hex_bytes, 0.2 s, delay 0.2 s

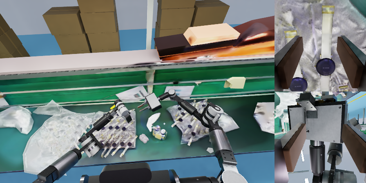R 3 913 649, -89 34 -31, 33 1 -94, 36. L -114 1058 626, 14 99 8, 68 -4 -73, 34. Camera 1146, -2 73 68, 100 2 0

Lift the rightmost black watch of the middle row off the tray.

80080080080080080083981381180A800800800897
